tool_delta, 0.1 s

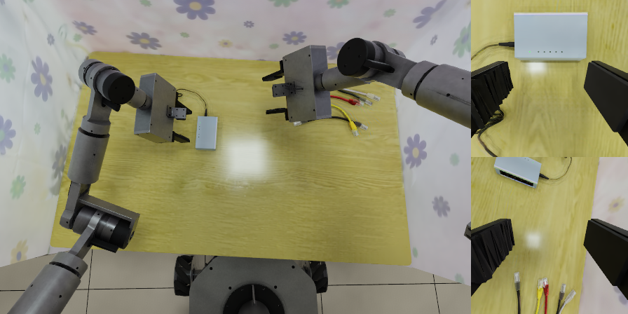R 95 630 299, -48 84 23, -13 -33 94, 72. L -137 723 251, 38 92 -1, -3 1 -100, 72. Camera 794, 1 98 22, 100 -1 0

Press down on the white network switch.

R441477529517490500500 L500500500500500500500
